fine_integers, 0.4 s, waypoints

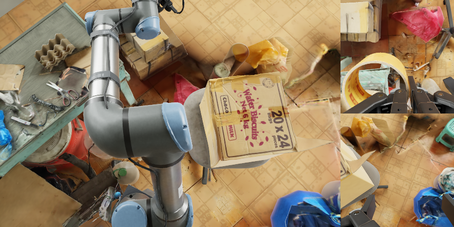R 375 -332 548, 48 2 -88, 3 -100 -1, 87. L 651 563 259, 0 0 -100, -41 -91 0, 6. Camera 181 225 1297, 20 10 -97, 46 -89 0
37519,-33216,54761,-30273,-439,-7718,8718,65107,56309,25942,30719,-6561,-14,571

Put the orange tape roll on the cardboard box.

37520,-33215,54761,-30272,-439,-7718,8719,68212,37901,31805,29652,-10431,-18,52
